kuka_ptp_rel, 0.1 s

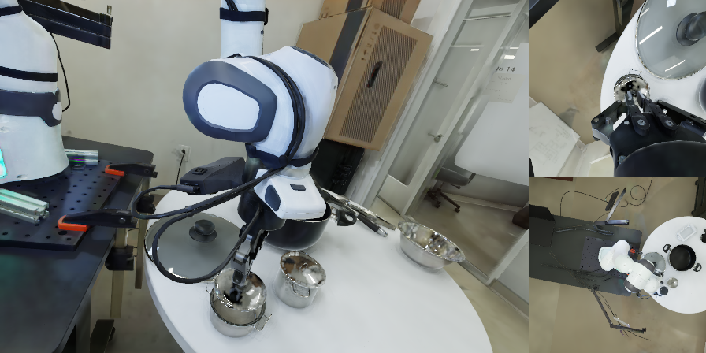R joints -32 25 4 -145 -12 170 15, 401 -189 96, 0 1 -100, 52 85 0, 17. Camera 278 -511 411, 30 88 -37, 94 -20 28

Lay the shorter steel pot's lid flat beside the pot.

PTP_REL {A1 0.15, A2 -0.02, A3 -0.10, A4 -0.03, A5 0.18, A6 0.04, A7 -0.12}
GRIP(0.2)
